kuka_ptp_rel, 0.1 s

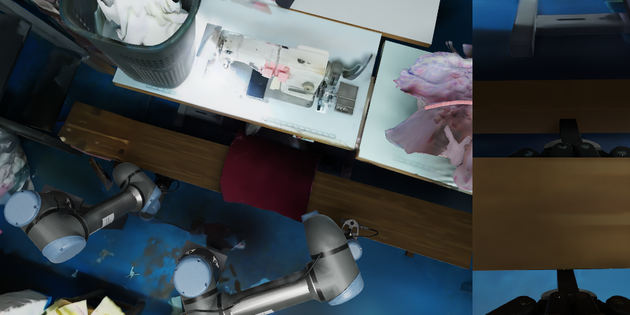R joints -139 -166 -95 2 99 -53, 341 -823 412, 25 -5 -97, 7 -100 7, 0. L joints -114 -231 -51 65 114 -18, 383 89 146, 82 7 -57, 9 -100 0, 0. Camera 170 -370 2155, 19 7 -98, 36 -93 0

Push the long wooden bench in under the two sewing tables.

R: PTP_REL {A1 0.07, A2 0.02, A3 -0.06, A4 0.08, A5 -0.01, A6 0.07}
R: GRIP(0.1)
L: PTP_REL {A1 0.05, A2 0.06, A3 -0.07, A4 0.05, A5 -0.03, A6 0.03}
